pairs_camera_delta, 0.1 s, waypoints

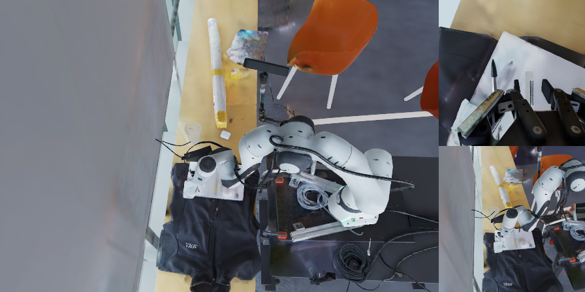R -86 134 1677, -11 16 98, 94 -30 15, 39. Camera 1590, 0 -45 -89

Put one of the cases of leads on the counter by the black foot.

position x=+1 y=+0 z=+1 rotation rx=+0.3 ry=+0.1 rz=+0.0 grip=-39
